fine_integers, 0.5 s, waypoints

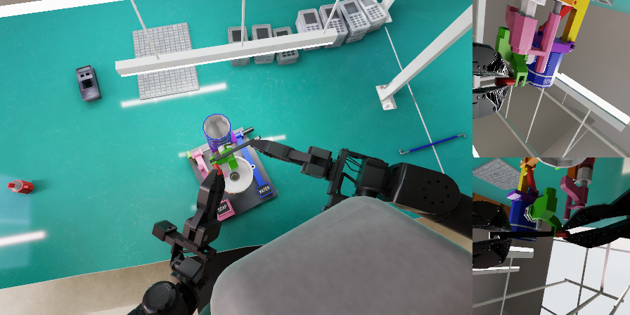R 348 -30 288, 53 84 -9, -11 17 98, 9. L 305 68 263, 81 -43 41, -16 50 85, 11. Camera 168 51 861, 27 -6 -96, -21 -98 0
34775,-2992,28782,3706,19791,17129,918,30464,6793,26342,8783,7821,6292,1125

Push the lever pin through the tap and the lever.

34740,-2966,28786,3705,19785,17123,3400,30768,6895,26366,8830,7817,6321,0
